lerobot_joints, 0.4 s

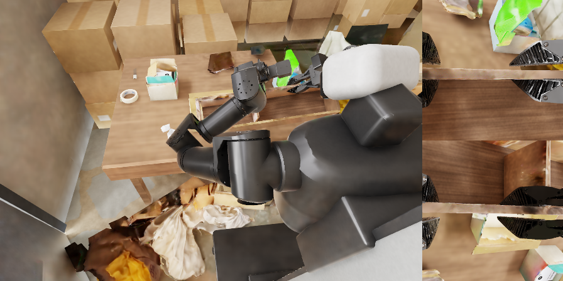R joints -48 -46 41 -130 8 50 68, 491 -71 1081, 39 54 -75, 87 5 49, 10. L joints -45 32 -47 -130 -39 65 -82, 492 35 1067, 46 -46 -76, -87 -5 -49, 10. Camera -224 331 1687, 61 -6 -79, -10 -99 0
{"right_j1.pos": -48.2, "right_j2.pos": -45.8, "right_j3.pos": 40.6, "right_j4.pos": -129.7, "right_j5.pos": 7.8, "right_j6.pos": 50.3, "right_j7.pos": 68.1, "right_grip.pos": 11, "left_j1.pos": -45.4, "left_j2.pos": 31.9, "left_j3.pos": -46.7, "left_j4.pos": -129.8, "left_j5.pos": -39.4, "left_j6.pos": 65.5, "left_j7.pos": -81.9, "left_grip.pos": 11}

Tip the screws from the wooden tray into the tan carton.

{"right_j1.pos": -43.4, "right_j2.pos": -38.9, "right_j3.pos": 41.1, "right_j4.pos": -106.1, "right_j5.pos": 0.7, "right_j6.pos": 41.9, "right_j7.pos": 72.9, "right_grip.pos": 0, "left_j1.pos": -49.3, "left_j2.pos": 24.7, "left_j3.pos": -50.9, "left_j4.pos": -103.9, "left_j5.pos": -29.9, "left_j6.pos": 58.3, "left_j7.pos": -88.2, "left_grip.pos": 0}
